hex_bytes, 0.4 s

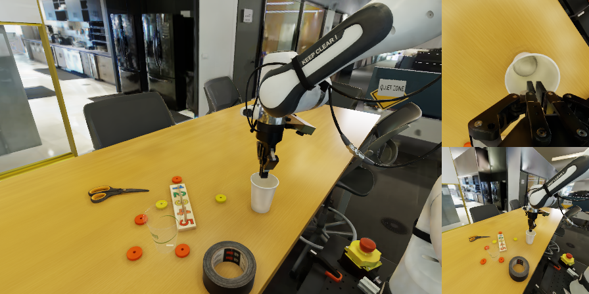R 150 384 613, 1 100 -3, 14 -3 -99, 10. Camera 516, 2 44 90, 100 -5 0

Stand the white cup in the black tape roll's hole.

8067FC80C8027F67F5E39
